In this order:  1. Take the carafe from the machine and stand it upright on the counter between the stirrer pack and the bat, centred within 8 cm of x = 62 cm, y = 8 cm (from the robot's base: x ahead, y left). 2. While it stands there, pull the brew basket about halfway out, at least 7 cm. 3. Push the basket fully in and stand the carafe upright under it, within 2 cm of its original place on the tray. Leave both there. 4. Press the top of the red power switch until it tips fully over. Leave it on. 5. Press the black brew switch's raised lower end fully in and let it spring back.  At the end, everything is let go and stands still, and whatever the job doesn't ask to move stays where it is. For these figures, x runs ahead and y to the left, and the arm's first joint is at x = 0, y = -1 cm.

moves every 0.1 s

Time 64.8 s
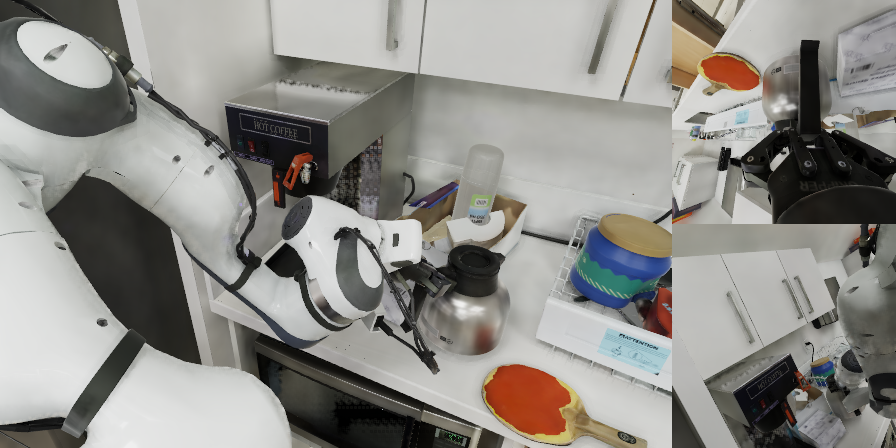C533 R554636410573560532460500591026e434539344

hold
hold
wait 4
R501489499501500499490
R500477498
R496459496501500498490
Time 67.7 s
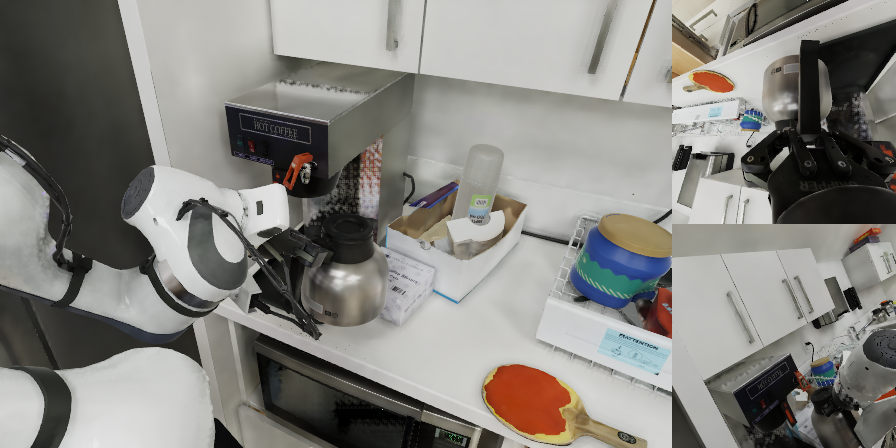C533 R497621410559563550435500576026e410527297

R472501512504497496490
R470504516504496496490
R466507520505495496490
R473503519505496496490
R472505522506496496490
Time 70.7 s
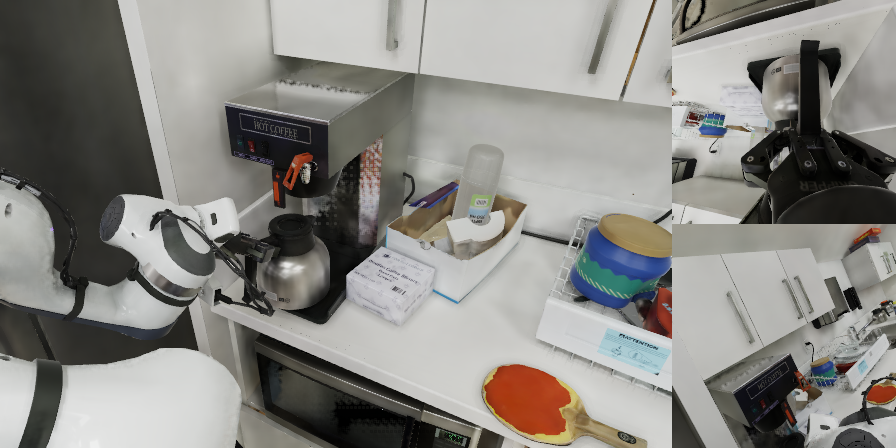C533 R471640439554559560425501567026e401548314

R504505506
R503505505
R501504502
R500503500
R499502499
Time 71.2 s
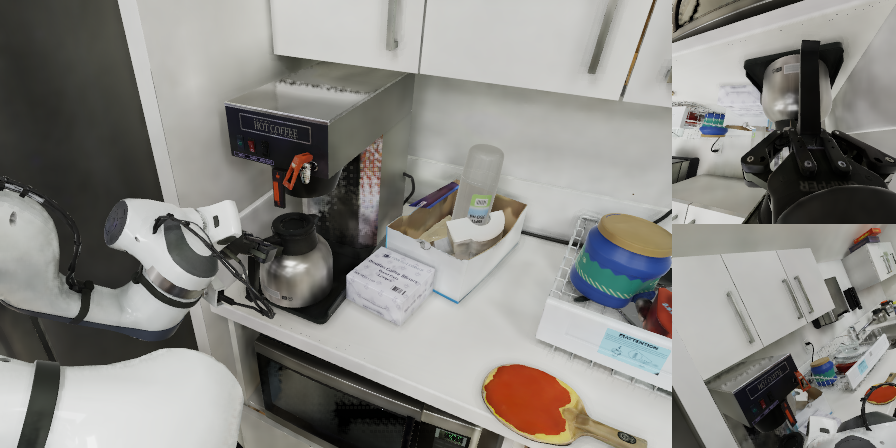C533 R472641441555557560426500568026e400551315

R499502498
R499502498
R499502498
R499502498
R499502498
R499502498
R499502498
R499502498
R499502498499500501529
R499502498499500501529
R499502498499500501529
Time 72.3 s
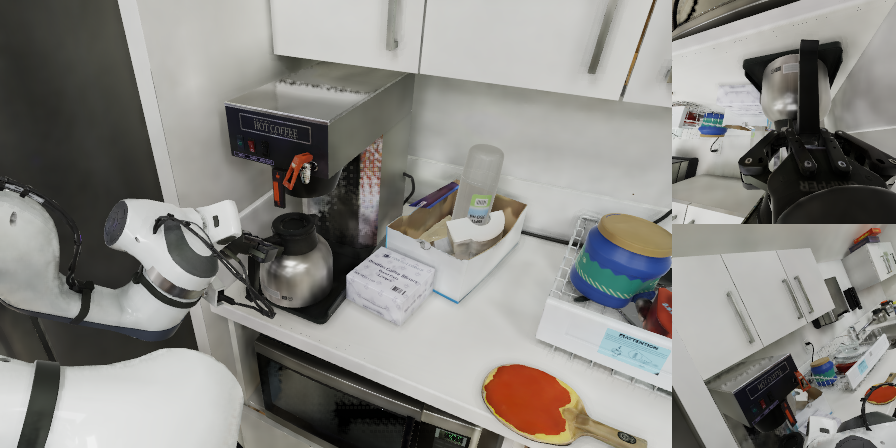C533 R471641442555557561426500567038e400551315

R500502497499500501521
R500502497498501501512
R501502497
R501501497
R501501497
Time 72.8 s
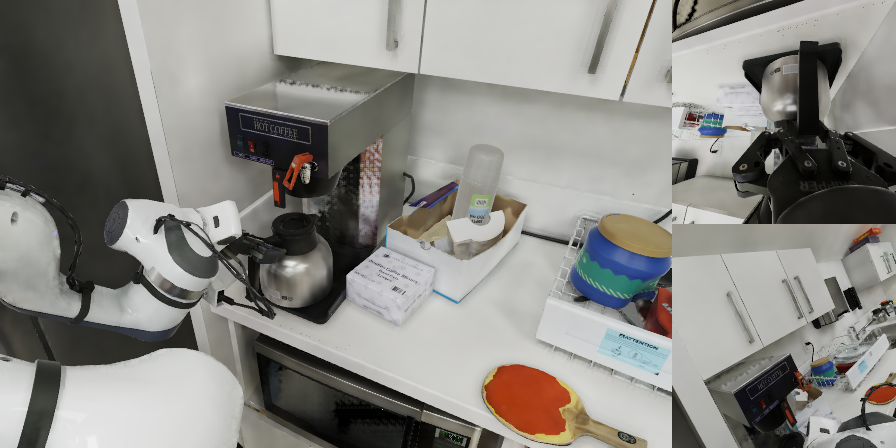C533 R471641442555558561426499567055e400551315

R500501497
R500501497
R500501498
hold
hold
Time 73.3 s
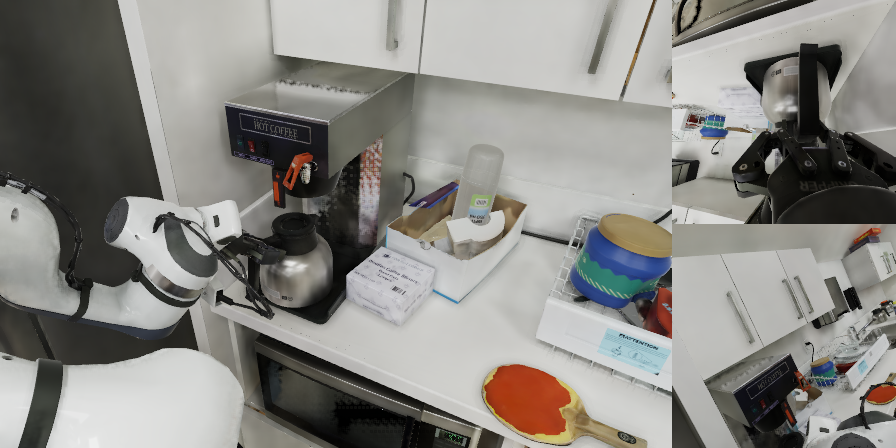C533 R471641441555559559427500568055e400550315

R494496493
R488491486
R479485476
R474478468
R474476468
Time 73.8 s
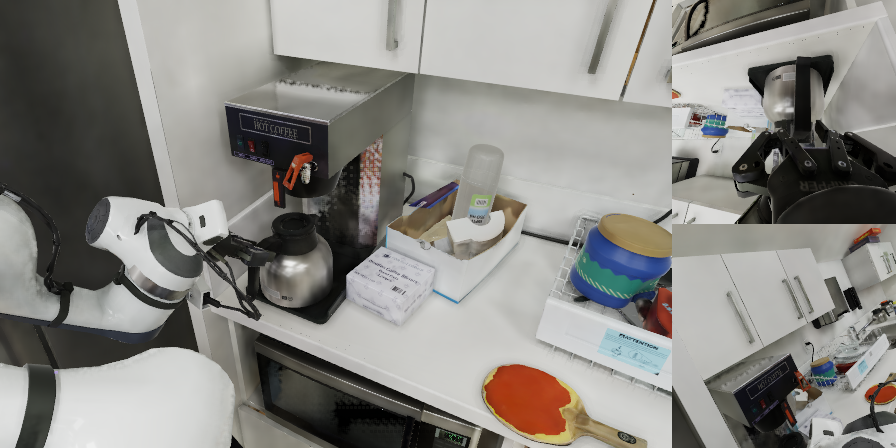C533 R465639436554560559426502567055e399547307

R476466464503498499494
R479457462504496499494
R489443465505495499485
R496434469505493499489
R501428477505493499478
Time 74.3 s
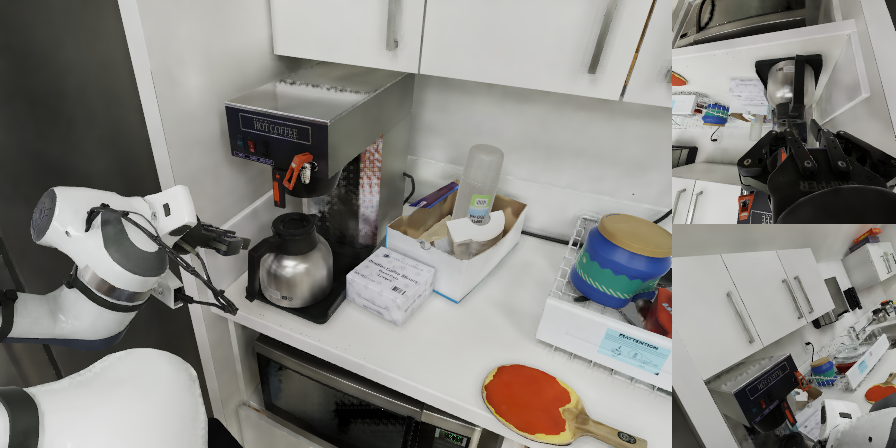C533 R458622425552556565421502562037e399540287

R503426484505493499487
R498425494505491499475
R493425502505490498485
R490430513504490499478
R489435520504490500486
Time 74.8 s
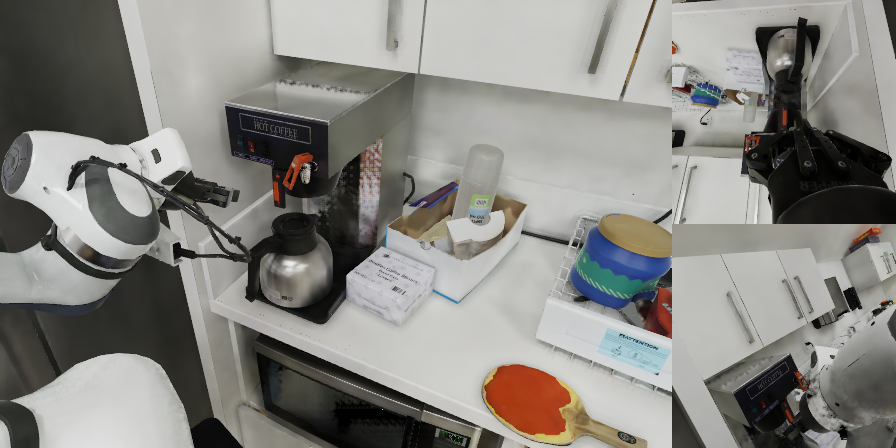C533 R458597424546551572415502553006e406530276

R493451526503493500490
R496464528503495501500
R498474528503497501500
R498478525504498501500
R498480523504498500500
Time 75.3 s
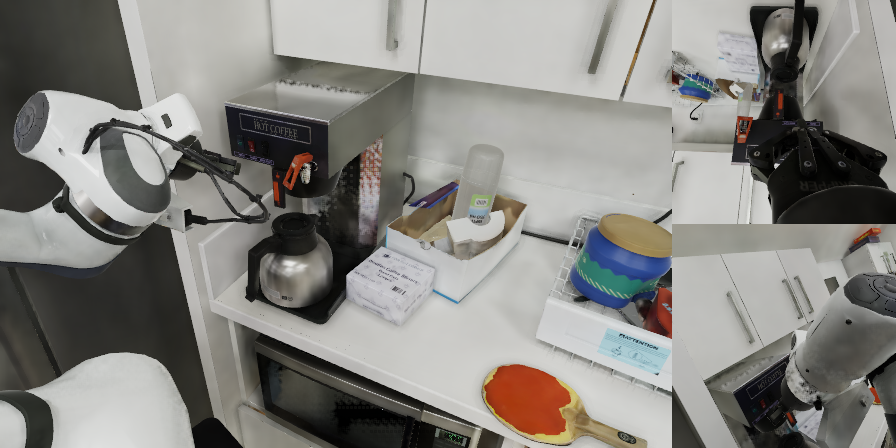C533 R460589430543552574413502550000e411525280

R496483521504498500500
R495485519504497500500
R495486519504497500500
R495486519504498500500
R495486519505498500500
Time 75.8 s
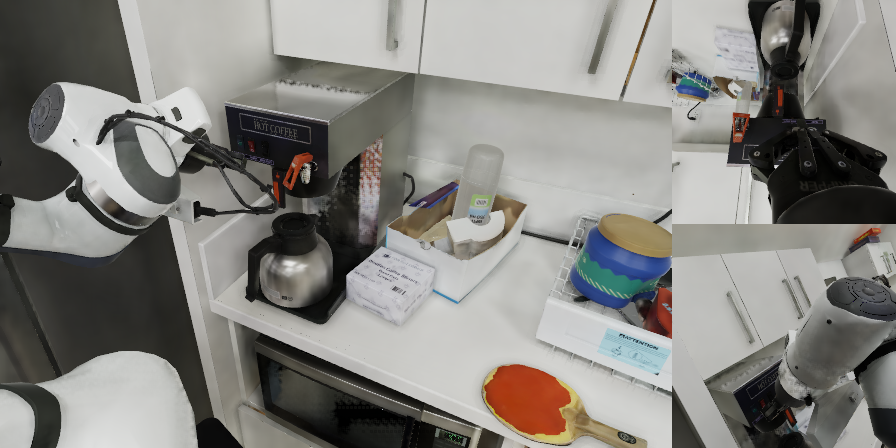C533 R462589434543552574413502549000e412523284

R494486517505498500500
R493486514505498499500
R492486512504498499500
R491486510504498499500
R491486510504498500500
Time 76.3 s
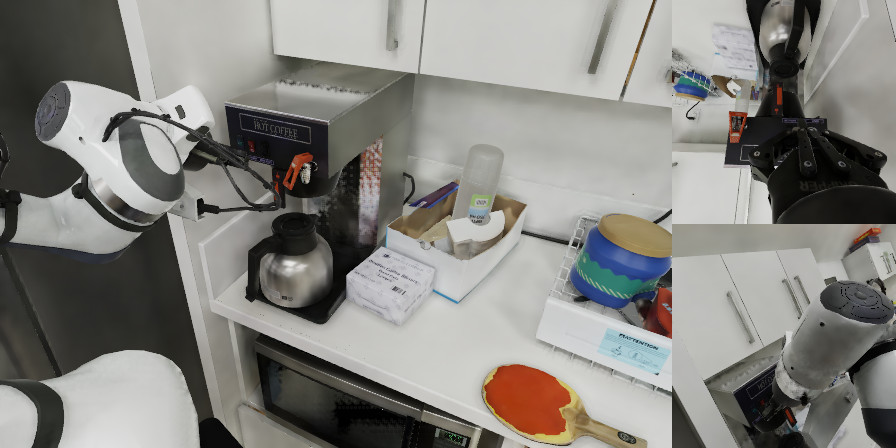C533 R463588436543552574413502549000e412523286

R491487509504498500500
R493489508504498500500
R496492505
R499496502
hold
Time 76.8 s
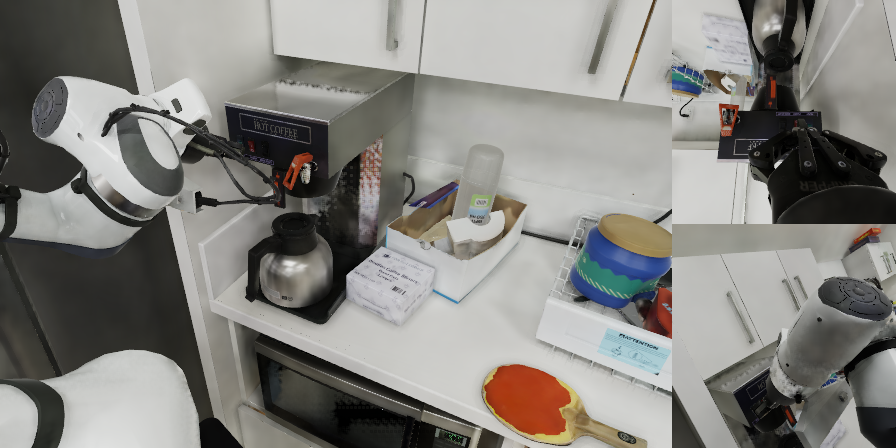C533 R461585438541550577412500547000e412523286

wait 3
R502500501
R503500503
R504500505
R504499507
R503498507
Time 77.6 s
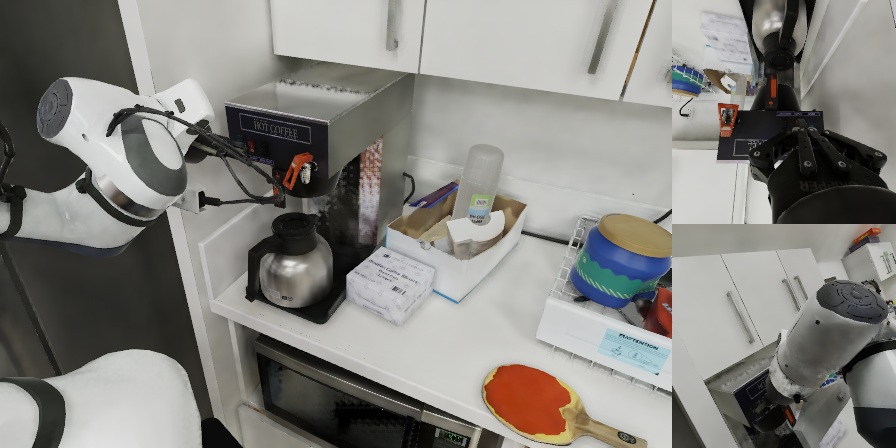C533 R462585439541549577412500548000e412524288

R503498508
R502499508
R502499508
R502500508
R502500508
